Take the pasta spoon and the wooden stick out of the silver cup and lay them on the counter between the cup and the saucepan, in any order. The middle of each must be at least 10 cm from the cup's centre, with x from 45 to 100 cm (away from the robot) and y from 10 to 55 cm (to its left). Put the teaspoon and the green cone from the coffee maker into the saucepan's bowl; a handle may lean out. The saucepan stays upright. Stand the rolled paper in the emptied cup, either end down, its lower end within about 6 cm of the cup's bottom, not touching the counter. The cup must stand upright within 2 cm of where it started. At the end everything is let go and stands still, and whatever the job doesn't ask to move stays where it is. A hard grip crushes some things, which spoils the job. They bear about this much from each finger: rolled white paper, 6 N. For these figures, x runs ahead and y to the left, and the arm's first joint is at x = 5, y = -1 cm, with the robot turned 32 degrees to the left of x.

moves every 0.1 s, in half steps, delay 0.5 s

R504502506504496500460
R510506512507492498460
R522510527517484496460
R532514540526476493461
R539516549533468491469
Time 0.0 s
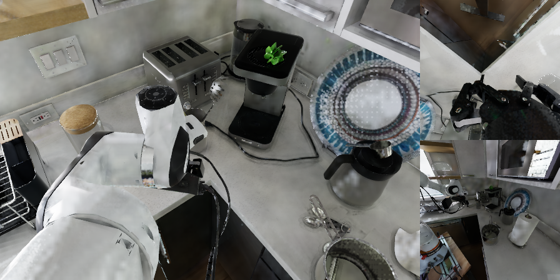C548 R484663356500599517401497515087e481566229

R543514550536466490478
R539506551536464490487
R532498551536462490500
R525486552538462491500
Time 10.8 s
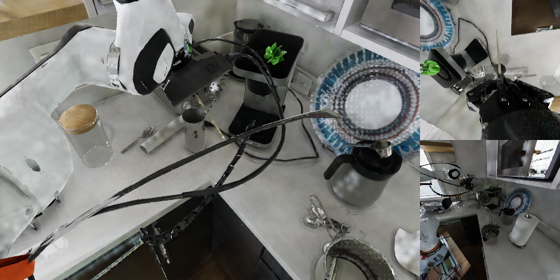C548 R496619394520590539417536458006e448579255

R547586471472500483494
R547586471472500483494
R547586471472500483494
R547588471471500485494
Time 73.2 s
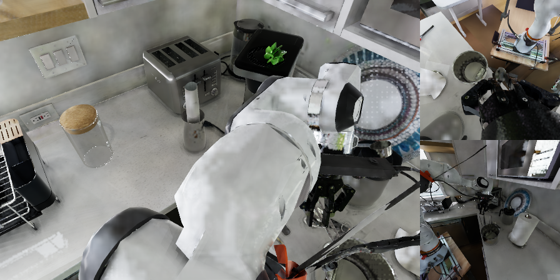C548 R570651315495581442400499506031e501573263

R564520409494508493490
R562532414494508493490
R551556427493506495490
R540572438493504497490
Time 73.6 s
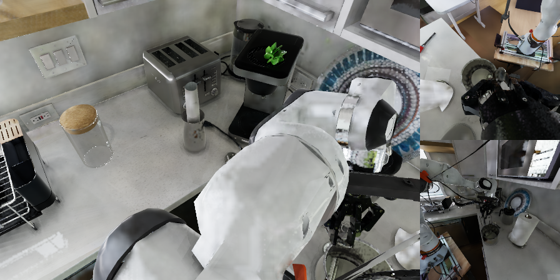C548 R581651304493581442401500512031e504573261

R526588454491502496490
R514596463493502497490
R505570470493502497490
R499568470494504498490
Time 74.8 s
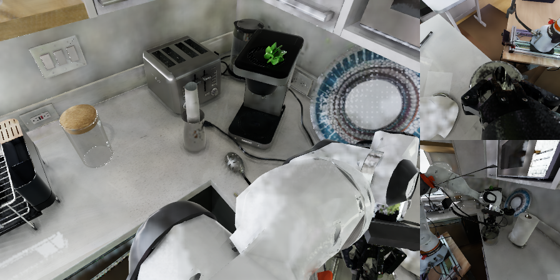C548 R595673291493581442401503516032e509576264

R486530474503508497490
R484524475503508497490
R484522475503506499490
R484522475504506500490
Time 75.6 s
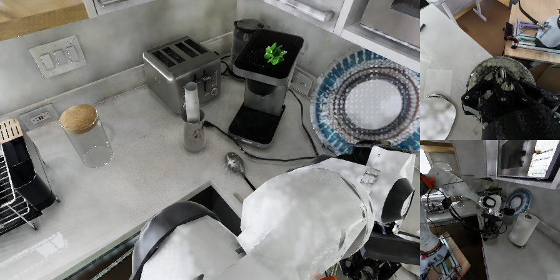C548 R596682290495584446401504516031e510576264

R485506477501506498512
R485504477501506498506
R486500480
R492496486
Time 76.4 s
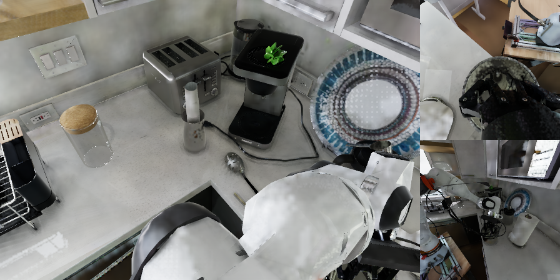C548 R595685288494584447402504518043e510575263

R505502498
R504502500
R504502501
R503502503
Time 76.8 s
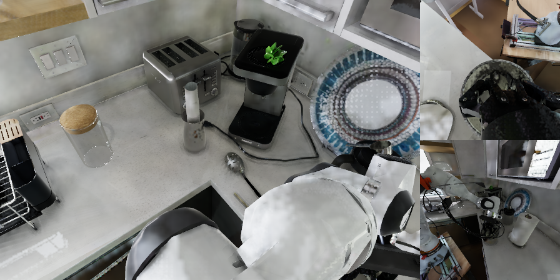C548 R593684287493585448402504520043e509574261

R503502503
hold
hold
hold
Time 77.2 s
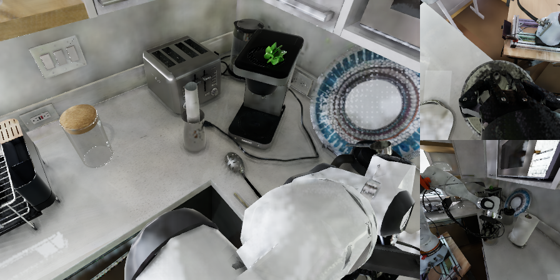C548 R594684286494585448402504519043e509574260

hold
hold
hold
R504498501
R504496501
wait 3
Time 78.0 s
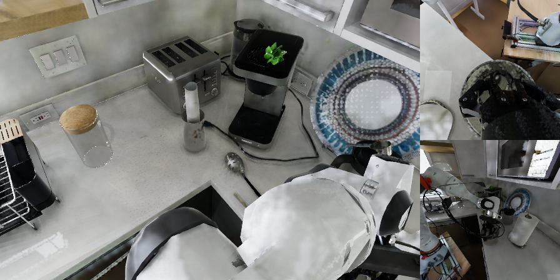C548 R594685286494585447402505519043e509574261

hold
hold
R498482499
R497466501
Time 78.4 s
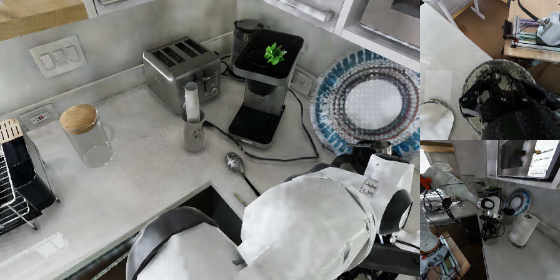C548 R594684287494585447402505519043e509574261

R497426507
R493390512501500503500
R485372529508500501540
R476368540515498499540
R464390555522498500540
R456414565526498499533
R449438573530500501524
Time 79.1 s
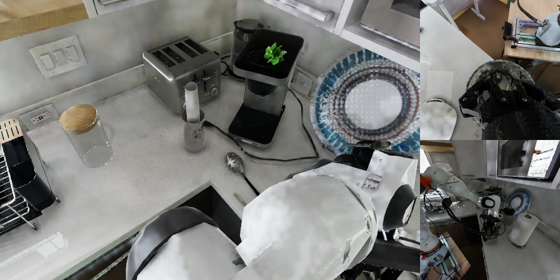C548 R595680288494584447402506519043e509574260

R445452578532502501516
R444456579534502500508
R447458583535502498500
R450458586537502497500
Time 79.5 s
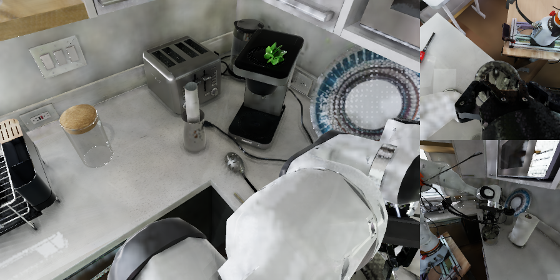C548 R595663294497588452402508519067e506572256

R450456586537502497500
R450456586537502497500
R450456586537502497500
R450458586539502498500
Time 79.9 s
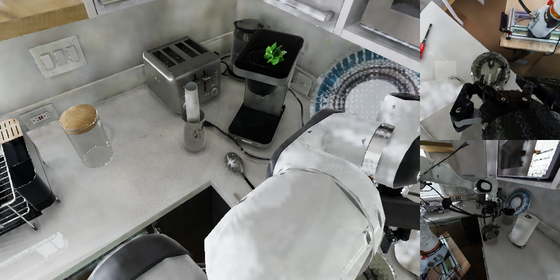C548 R590655305499593463402507520087e503570251

R449458585539502500500
R449458583537502499500
R448460581537500499500
R447460583537500499500
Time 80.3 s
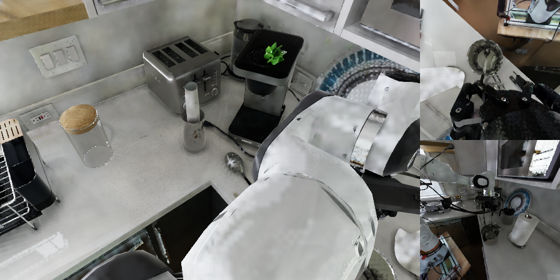C548 R585649318503597478403508521087e500568247

R448460581537500499500
R446460580537502499500
R447460578537502499500
R445460578537500499500
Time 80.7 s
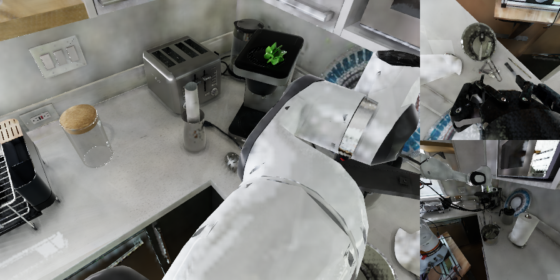C548 R581642331506600493403508523087e498568244

R446460576537500499500
R448458575537500499500
R448458575537500499500
R448458575537500499500
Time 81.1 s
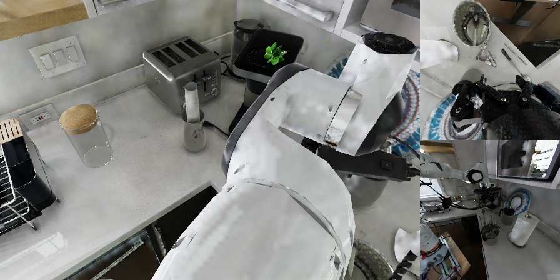C548 R576636344510599509403507524087e497567242

R449458573535500498500
R449458573535500498500
R449458573534500500500
R450458571534500500500
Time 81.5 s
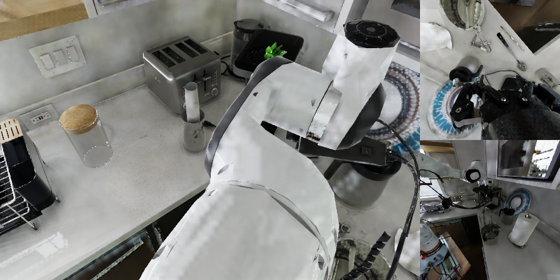C548 R571629357513596524404507525087e496567240

R452458572534500500500
R454458572535500498500
R455460573535502498500
R457462574535502498500
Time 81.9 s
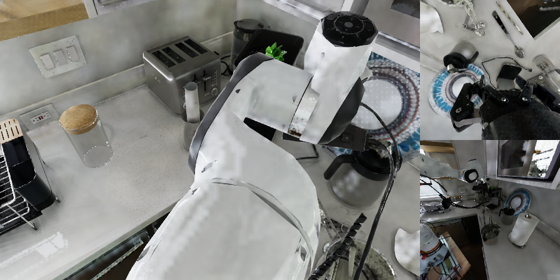C548 R566623369517591539404507526087e495567240

R458462576532500499500
R460462577532500499500
R463462580533500497500
R466462579531502497500
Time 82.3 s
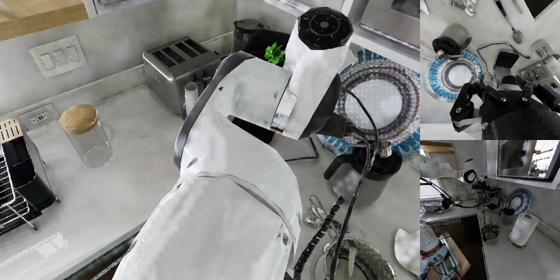C548 R560616381520583553404505527087e494567241

R471464572529502498500
R477470560523502500500
R485470552520502499500
R489472545518502498500
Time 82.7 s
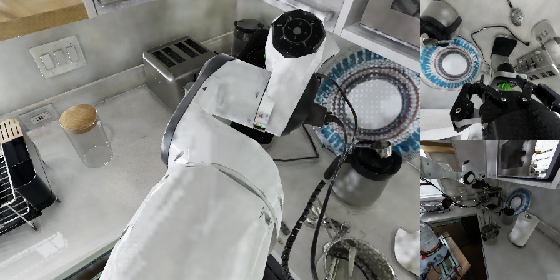C548 R554609393522573565404504528087e493567243

R491474540515500499500
R492478533513500499500
R493480529513500500500
R495482524511502500500
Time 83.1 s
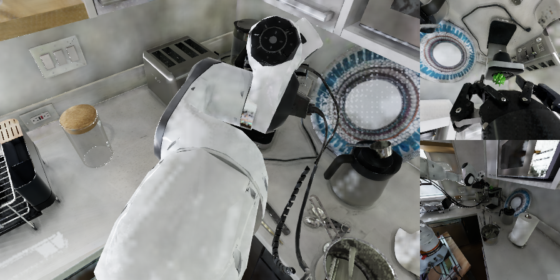C548 R549605403524563574404502529087e493567247

R494482521511502500500
R494482521511502500500
R494482521511500500500
R497486520509500499500
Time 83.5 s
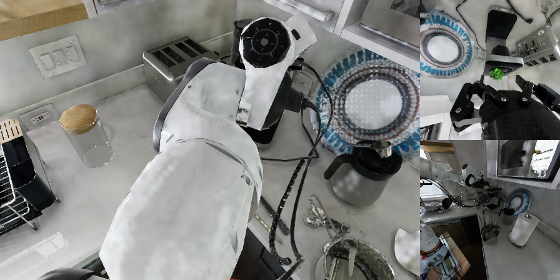C548 R548602408524559577404502529087e493568250

R499488515506500500500
R500490511
R502490507
R500490506
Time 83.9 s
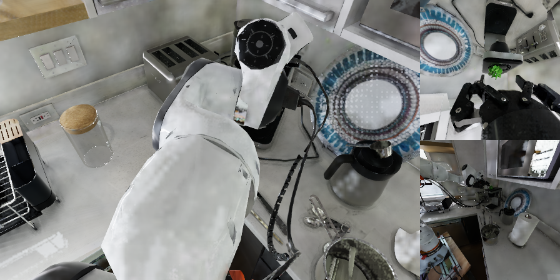C548 R547601410525556579404501529087e493568251

R500490504
R500494504
R500496504
hold
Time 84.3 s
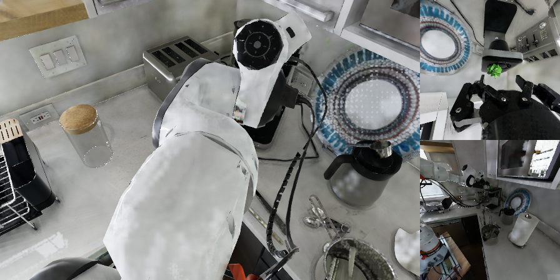C548 R546600412525554580404501529087e493568252

hold
hold
hold
hold
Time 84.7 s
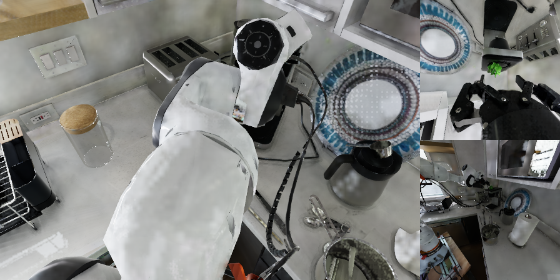C548 R546599412525553581404500529087e493569252

hold
R502504505
R506508513
R514518531
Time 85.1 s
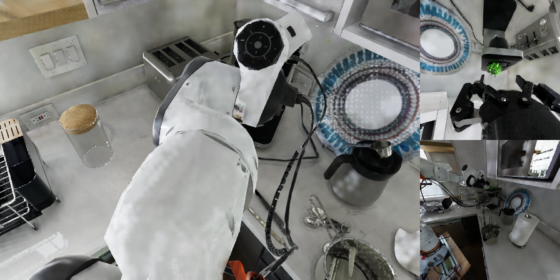C548 R546599412525553581404499530087e493569253

R521526546
R528534562
R533538570
R536540575
R538540576
R536534569
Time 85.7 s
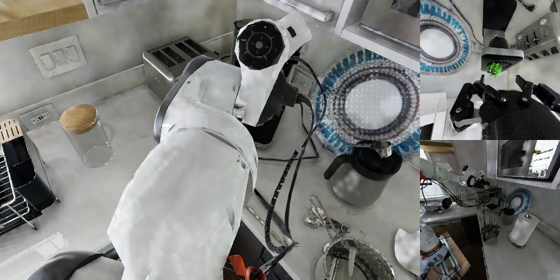C548 R547601414524553581404499529087e493569255

R532528563
R527516549
R521508536
R516498521
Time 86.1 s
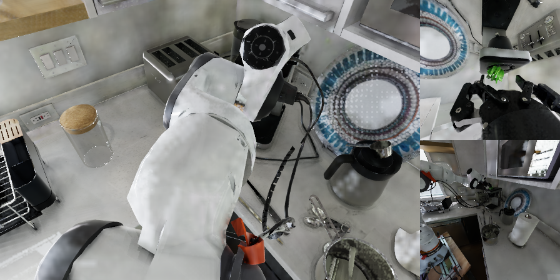C548 R550607423524554581404499529087e495573264

R512494509
R509492504
R509494499
R507496498501500498460
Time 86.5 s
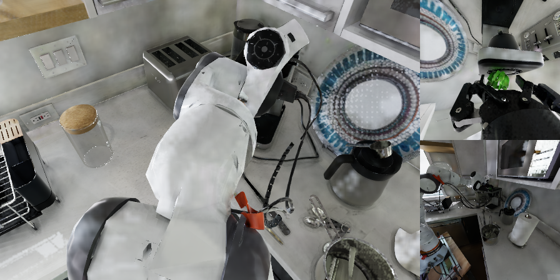C548 R553613431524554581404499529087e496577273

R507498498501500498460
R507498498501500498460
R504498500500500500460
R503498499500500500460
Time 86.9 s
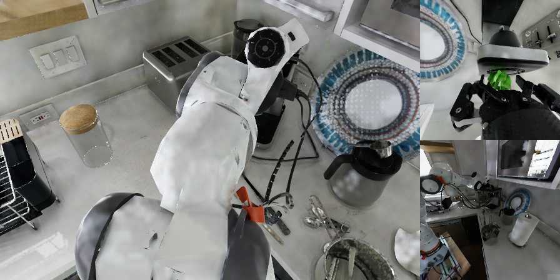C548 R554613433524553581404499529087e497579275

R500498500500500500460
R498500499498500499460
R497500501498500499460
hold
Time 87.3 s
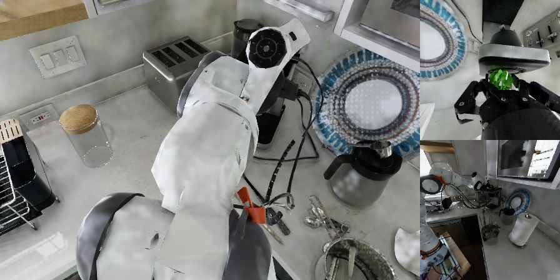C548 R554612433525553581404500529062e497579275

hold
hold
hold
R497492497
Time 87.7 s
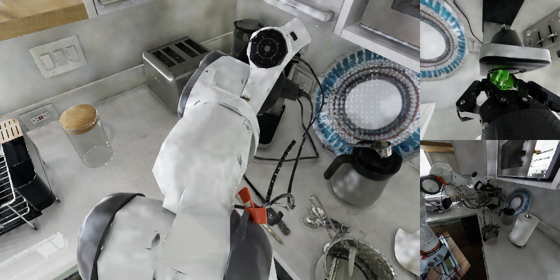C548 R555612433525553581404500529058e497579275

R497482492
R495466479
R492456465
R489458455
R487468450
R487480450
R486494452498502506490
R488500453496502505490
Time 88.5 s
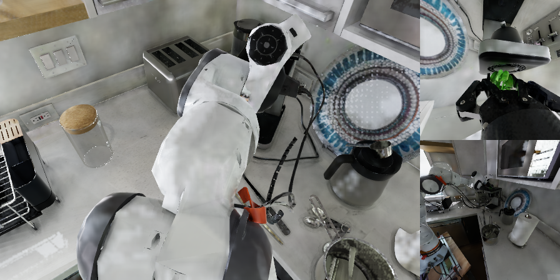C548 R554609434525552582404501529058e497579275

R488504459496502505490
R488504459
R488502457496502505490
R488502457
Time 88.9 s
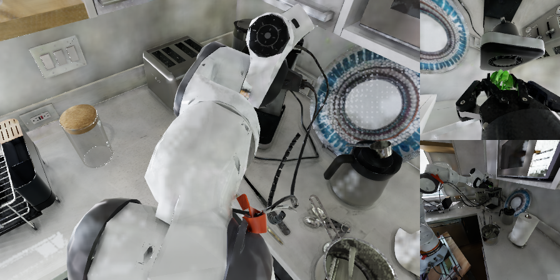C548 R554603431525551582404502528058e497577272

R491502462
R491504467
R492506469
R492508471
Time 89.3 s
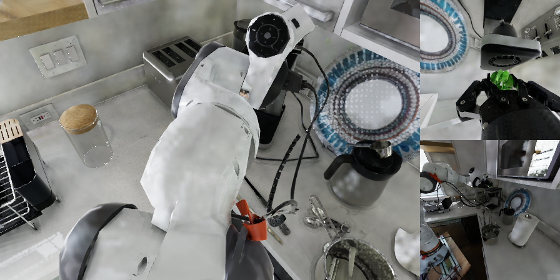C548 R553602429525552582404501528058e496575270

R493508472
R493506474
R494504481
R496502488
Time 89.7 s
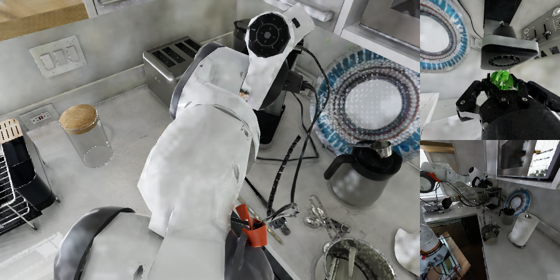C548 R552601427525552582404501528058e496574268

R499502497
hold
R502502505
R502500507
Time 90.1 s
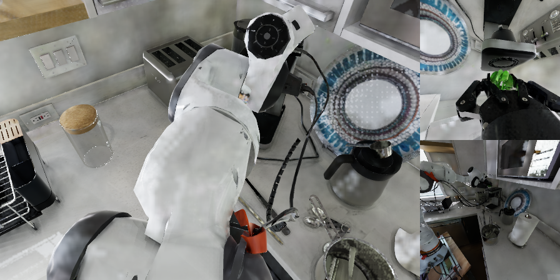C548 R552602425525553581404500529058e495574266

R502500507
R502498507
R502500507
R502498507
